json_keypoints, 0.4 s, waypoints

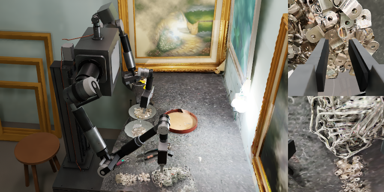R 393 -415 84, -1 0 -100, 0 -100 0, 82. L 250 83 41, -14 1 -99, -18 -98 1, 18. Camera 422 -1559 1287, -9 82 -56, 99 11 0
{"right": {"points": [393.8, -414.7, 203.6, 393.0, -364.1, 83.4, 393.4, -466.1, 83.8]}, "left": {"points": [266.1, 81.6, 159.9, 246.5, 64.5, 41.2, 253.2, 101.7, 40.8]}}

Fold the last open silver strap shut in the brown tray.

{"right": {"points": [393.6, -414.7, 203.6, 392.7, -364.1, 83.4, 393.1, -466.1, 83.8]}, "left": {"points": [289.7, 76.5, 193.8, 270.3, 59.0, 75.2, 276.8, 95.7, 74.6]}}
